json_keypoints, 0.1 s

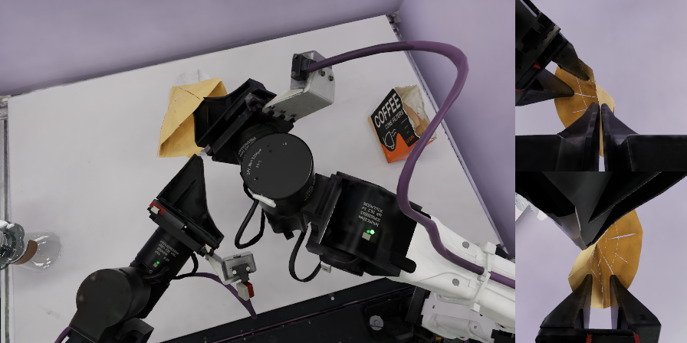R 366 3 405, 97 18 -15, 0 65 76, 21. L 306 38 356, 64 -76 8, 20 6 -98, 1. Camera 138 -3 781, 31 -8 -95, -25 -97 0
{"right": {"points": [249.3, -18.5, 423.5, 365.9, -10.5, 389.4, 365.9, 16.4, 420.6]}, "left": {"points": [229.1, 129.4, 346.0, 308.0, 38.3, 345.8, 303.7, 37.0, 366.1]}}

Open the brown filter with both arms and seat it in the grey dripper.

{"right": {"points": [249.3, -16.9, 425.1, 366.0, -12.6, 386.7, 365.9, 21.7, 426.6]}, "left": {"points": [229.1, 129.4, 346.2, 307.9, 38.3, 346.3, 303.8, 37.0, 365.8]}}
